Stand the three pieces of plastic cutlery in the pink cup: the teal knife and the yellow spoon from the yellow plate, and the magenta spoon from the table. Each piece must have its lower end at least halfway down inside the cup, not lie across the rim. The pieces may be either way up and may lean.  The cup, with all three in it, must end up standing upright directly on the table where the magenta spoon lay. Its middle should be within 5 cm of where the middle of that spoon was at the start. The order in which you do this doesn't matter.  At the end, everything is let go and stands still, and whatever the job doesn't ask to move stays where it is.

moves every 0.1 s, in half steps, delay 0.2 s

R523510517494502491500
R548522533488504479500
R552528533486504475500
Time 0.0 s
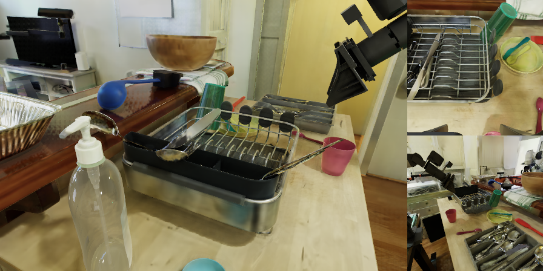C525 R573537390432565534544498590073

R565546533480502466500
R568566525472498457500
R564568517472496457500
R569564518471496459500
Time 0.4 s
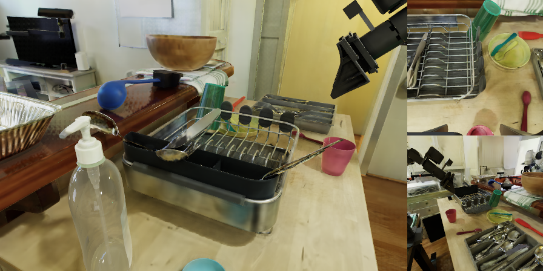C525 R580536399439570536549498587073

R567560510471494462500
R567552514473496463500
R548544503477496471500
R540542497477494473500
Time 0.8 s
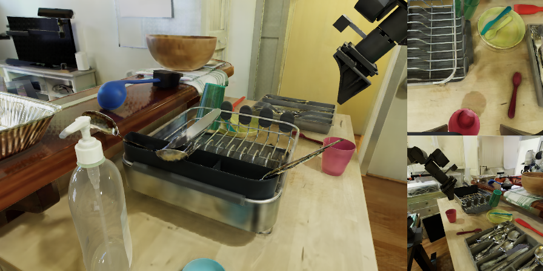C525 R589541406451581532551497586073

R538538496479494477500
R539536501479496477500
R534534500480498480500
R530534497481496481500
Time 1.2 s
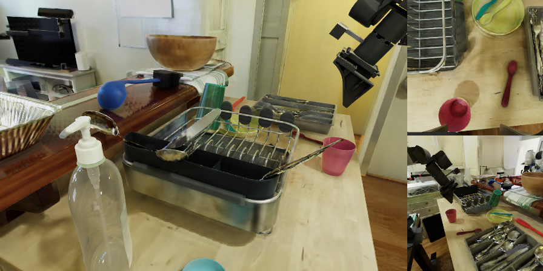C525 R594544408458586528551497586073

R526532495482496484500
R525530496482498484500
R524528498482498484500
R521528498482498484500
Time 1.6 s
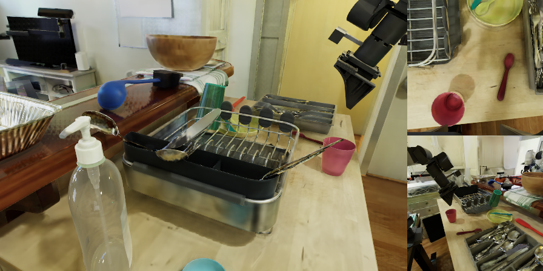C525 R597546410462589526551497586073

R518526493484498488500
R514524491485498489500
R511522488485498489500
R511522488487498491500
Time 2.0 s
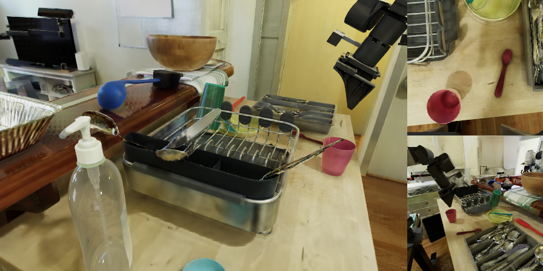C525 R598546411465590524552497586073

R510522490487498491500
R510522490487498491500
R507520490488498493500
R506514492491498496500
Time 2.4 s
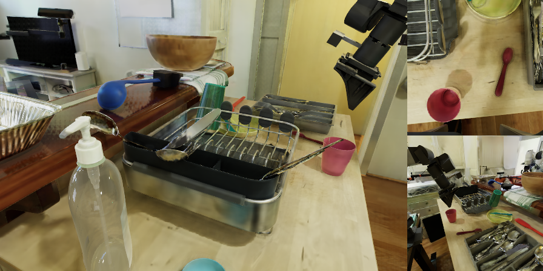C525 R599547410467592522551498586073

R502506494
R501502496
hold
hold
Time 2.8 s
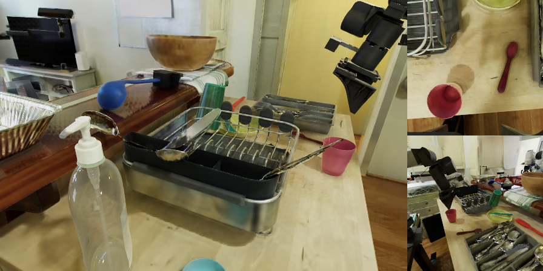C525 R599549409468593518551500586073

hold
R493516527496504495467
R487530552492508491467
R487530552492508491481
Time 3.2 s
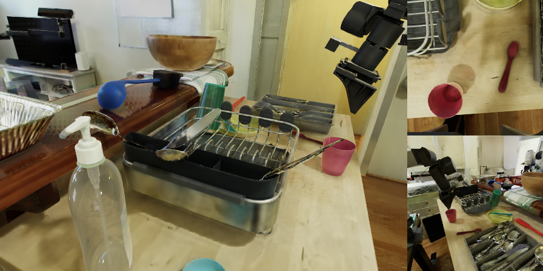C525 R599549410469593518551501586060

R486536557494510491500
R484534555497510490500
R484524553500508493500
R487532562500512490500
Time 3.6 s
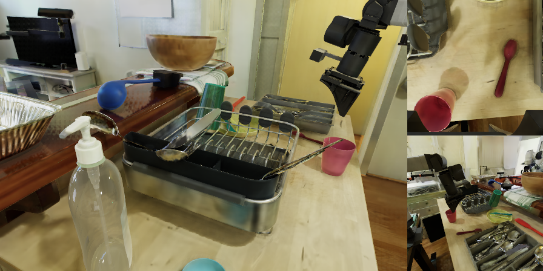C525 R596556418475596512554504584040

R490538567501514488500
R492532566504514488500
R493538567502516487500
R492540568503516485500
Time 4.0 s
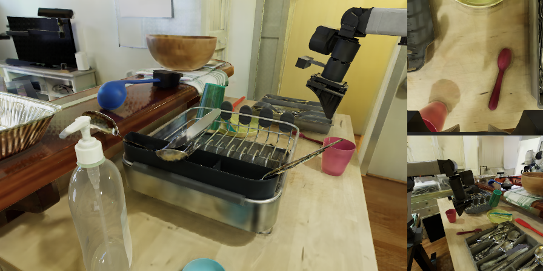C525 R593563428478597510557504582040

R496530556504516488500
R499536549502516487500
R503534540501514486500
R500534540501514486500
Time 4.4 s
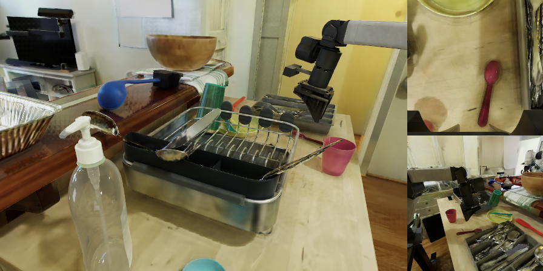C525 R591570436484598510561503579040

R503526530501512488500
R507526520498512489500
R508520516498510489500
R507520518500510490500
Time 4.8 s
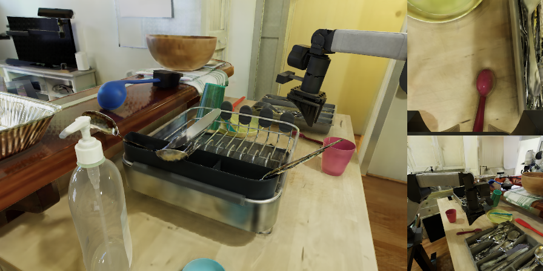C525 R589575440488599508564502577040

R508522516500508490500
R509522512500508490500
R507520515500508490500
R505518516502508491500
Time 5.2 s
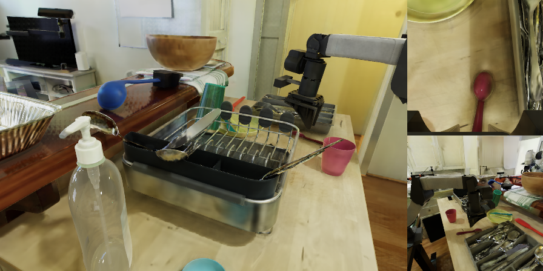C525 R589578442490599506565502576040

R505518516502508491500
R509512512502508491500
R508508509503508492500
R508504509503508492500
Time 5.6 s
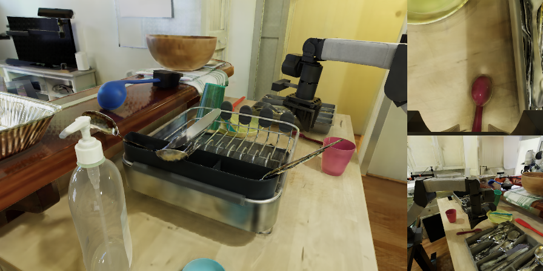C525 R589581443492600505565502576040

R507502508504506495500
R507502508504506495500
R507504508504506495500
R507504508504506495500
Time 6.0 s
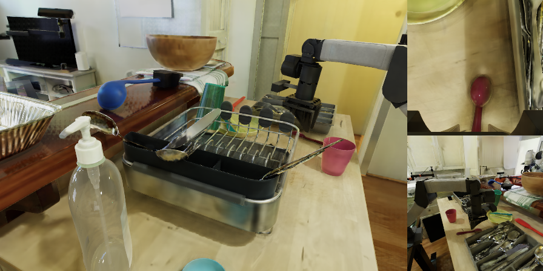C525 R589581443493600505566501575040

R504504505
R502504504
R500502503
hold
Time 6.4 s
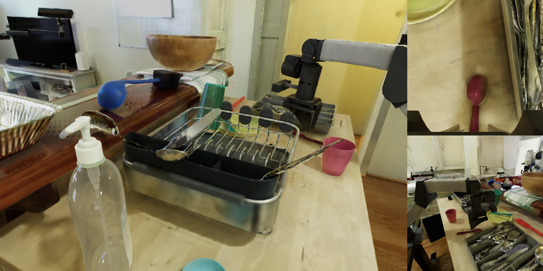C525 R590581444495600506568499573040

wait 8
R498506503
R499512504498500499500
R499514504
R499518504
R500518500497500498500
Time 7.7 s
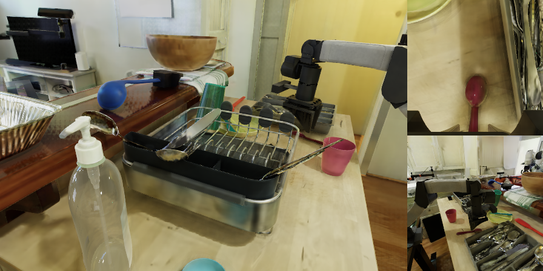C525 R590582444496600506568498573040

R500514500
R500520500497500498500
R500522500495498496500
R500524500
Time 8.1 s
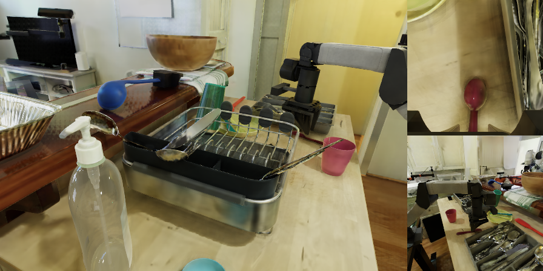C525 R590584444497600505568499573040

R500524500495500496500
R500520500
R500522500497500498500
R500520500497500498500
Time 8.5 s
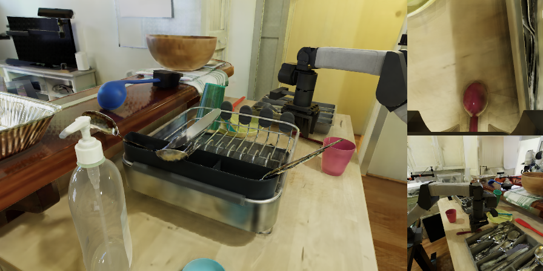C525 R590587445498600503568499573040

R500522500497498498500
R500524500495498496500
R499524502
R497522500497500498500
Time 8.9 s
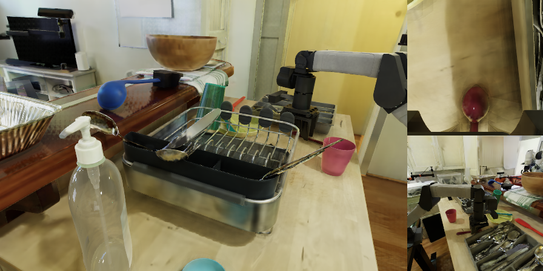C525 R590590444500600501568500573040

R498524499
R498524499
R500500500500500500500
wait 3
R500502500500500500460
R500504500500500500460
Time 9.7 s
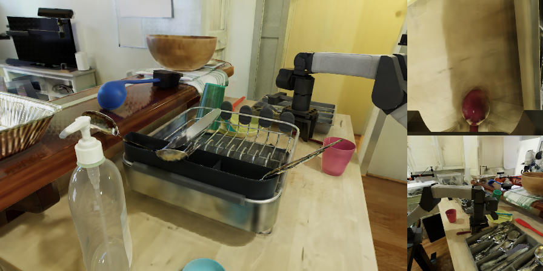C525 R590590444500600500568500573040

R500506500498500499475
R500506500498500499488
R500506500498500499488
R501506498498500499488
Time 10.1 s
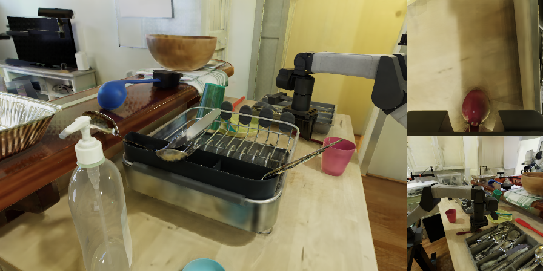C525 R590590445500600500568500573013

R501496498500500500490
R501486498502500501490
R501474498505500504490
R501462498506500505490
R501426496513498512490
R499390494522496521490
R499372487527494527490
R499368484532492531490
R495386479532490534490
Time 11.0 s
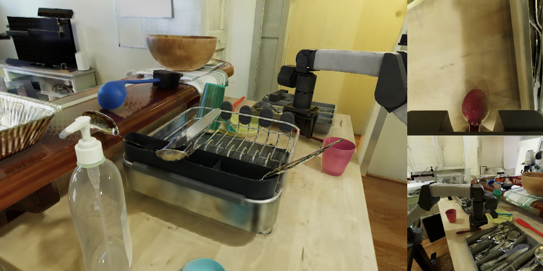C525 R591583444497600505568499573013

R491410476530488534490
R487428473528488536490
R485432474530486537490
R484430471533484539490
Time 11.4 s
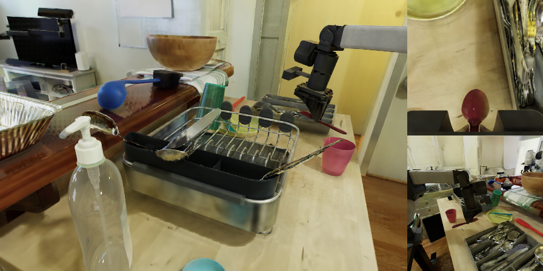C525 R593570439485597517567498574013

R482424470536484542490
R481424469537482544490
R480426466537482544490
R480430463538482543490
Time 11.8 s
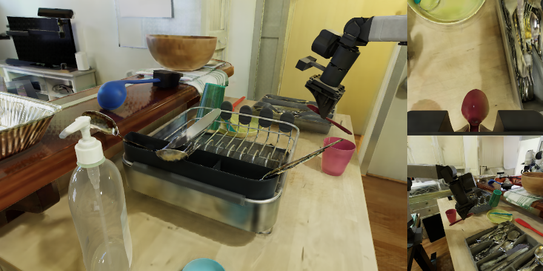C525 R595563433470591528565498576013

R482432460538482543490
R482432457540480544490
R483432455540480544490
R483430453541478545490
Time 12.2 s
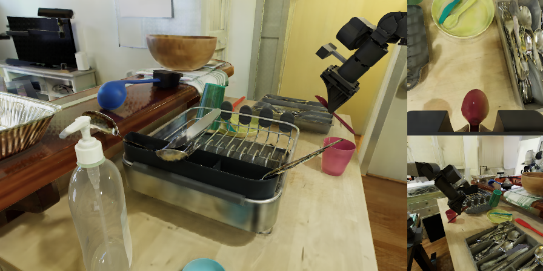C525 R596556426454579539562497579013

R482430450541478545490
R480430446542478548490
R480428443542478548490
R477426441542478548490
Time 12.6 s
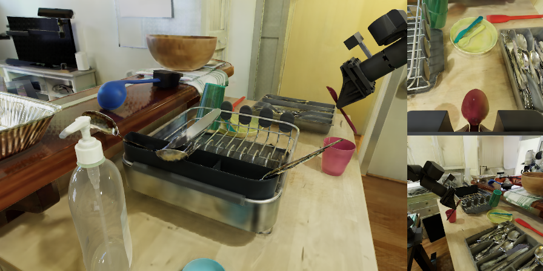C525 R597549418437561548558495582013

R472426437541476550490
R451434435535474550490
R439444438527474547490
R442454450520476540490
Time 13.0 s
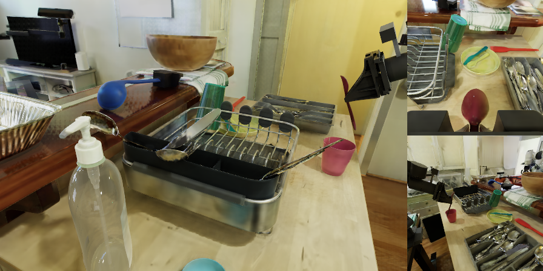C525 R596542410423537552553491584013

R458474456515480531490
R472488457512482524490
R480496453510482520490
R483498455510482517490
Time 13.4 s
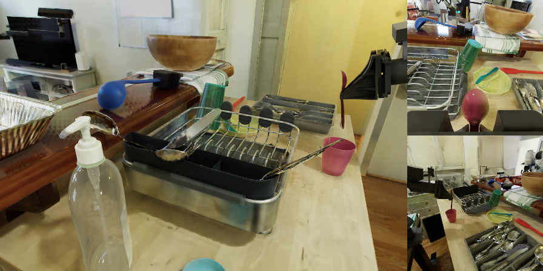C525 R589540405415523548547492588013

R487496461508484516490
R488496462507484515490
R488498462506486512490
R488498462506486512490
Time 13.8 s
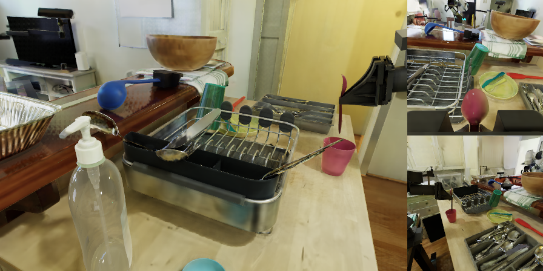C525 R588542402412518545544492590013

R488500462506486512490
R494500468506488509490
R496496472504488508490
R496492475504490508490
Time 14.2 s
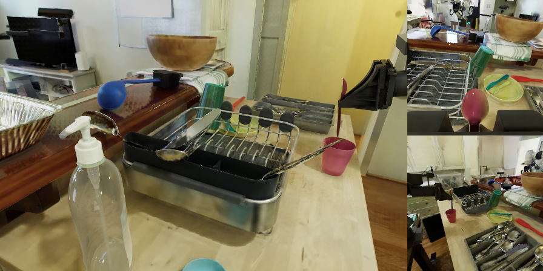C525 R587544400411515542541492591013

R496492475504490508490
R498494476502492507490
R498496476504492505490
R497496480502492504490
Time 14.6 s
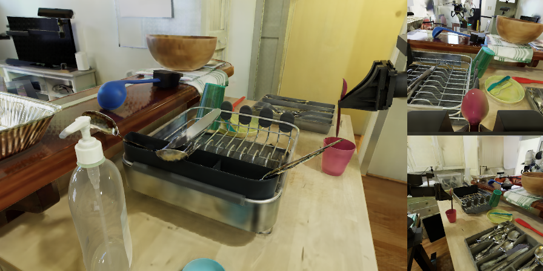C525 R586543399410513541541492591013

R498498489502494504490
R498500496
hold
hold
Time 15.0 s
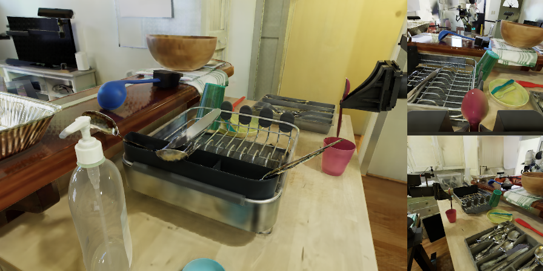C525 R586543396408511538537492592013

hold
hold
hold
R504518501496502495490
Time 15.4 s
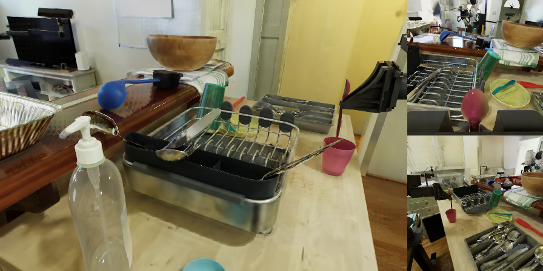C525 R586542396408511538537492593013

R508536499492502491490
R509554502489502487490
R509564502486502485490
R508566503485502484490
R505566506485504484490
R506568509483504483490
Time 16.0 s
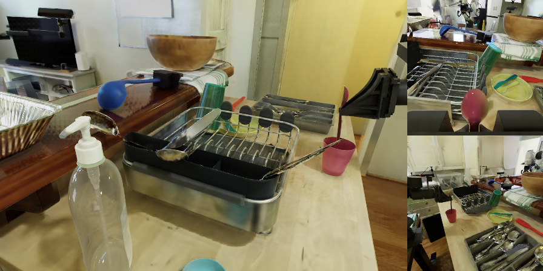C525 R586548396408515537537494593013

R506564509483504483490
R507548508488504486490
R506542505489504487490
R506542505489504487490
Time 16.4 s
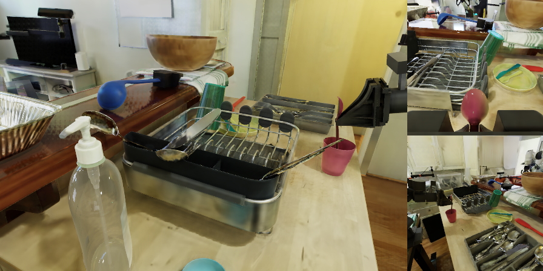C525 R586555397410522537537497593013

R506546505488504486490
R508542506489504487490
R509540504489504487490
R509540504489504487490
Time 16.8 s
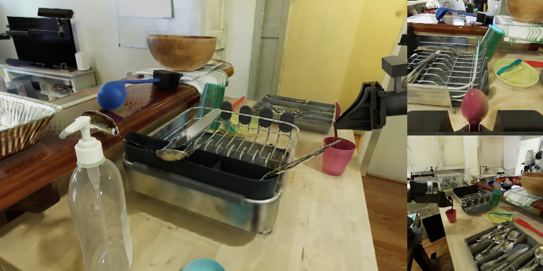C525 R586557397410525536537498593013

R508542506489504487490
R508544506489504487490
R509538504491504488490
R509530504492504491490
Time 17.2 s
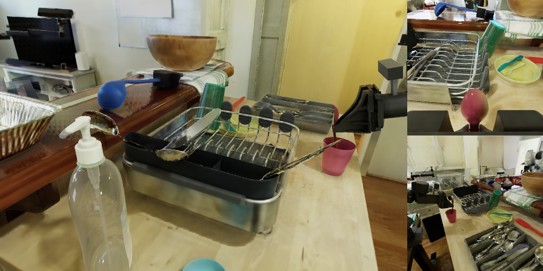C525 R586560397411528535537499593013

R509522504493504492490
R509522504493504492490
R509522504493504492490
R509522504493504492490
R508520503493502492490
R506516499495502494490
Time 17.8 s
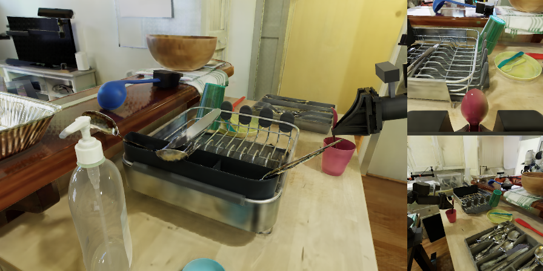C525 R586561398411529536538500593013

R504510498
hold
hold
hold
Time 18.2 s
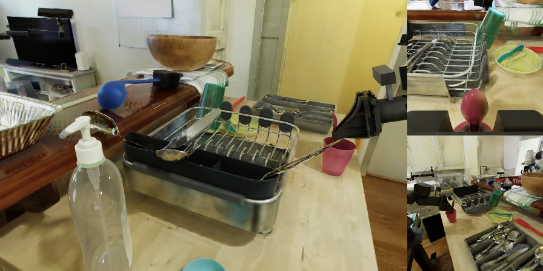C525 R587564398412533535538502592013

R499496502
R499496502
R500496503
R500496503
R500496503
R499496502
R499496502
R499496502
R499496502
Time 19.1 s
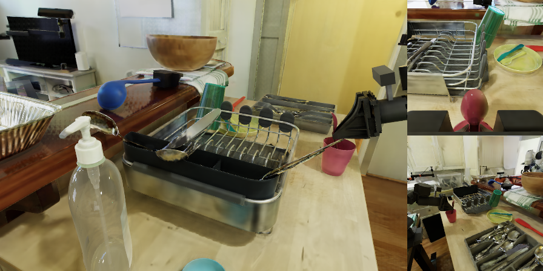C525 R587564398413533536539502592013

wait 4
R500496500502500501516
R499496502502500501516
R499496502502500501516
hold
hold
hold
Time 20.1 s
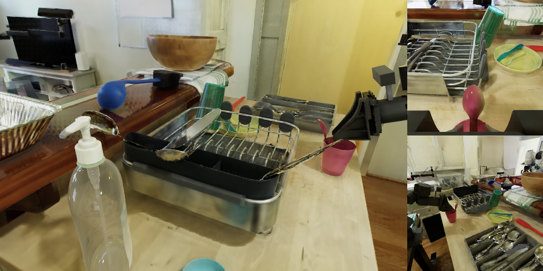C525 R587564398413533536539502592029

hold
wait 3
R510488497494512495500
R519480494487524488500
R528472493480534483500
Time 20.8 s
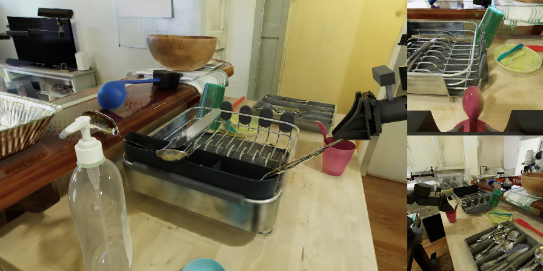C525 R587564398413533536539502592029

R534472490474538481500
R541490495469542475500
R546510499462542470500
R541526505456538465500
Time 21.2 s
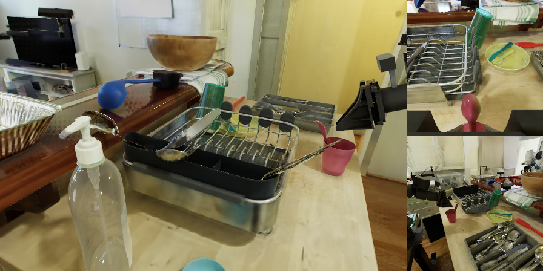C525 R589555398421539547553505585029

R535536513453536463500
R536534512454532464500
R538526508461528469500
R539518504466524475500
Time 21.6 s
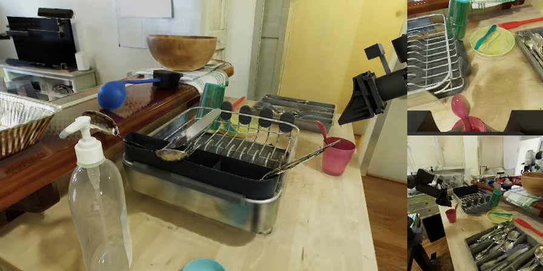C525 R590555402436558550567510574029

R534516498474518481500
R528524493476516482500
R523532489475516479500
R520534493474516478500
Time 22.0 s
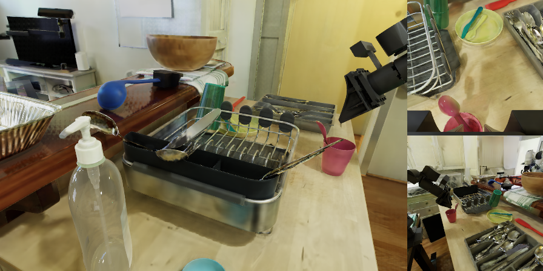C525 R593556404445568549574512566029

R516530495475516479500
R516522492482512484500
R514514491488508489500
R513508489490506493500
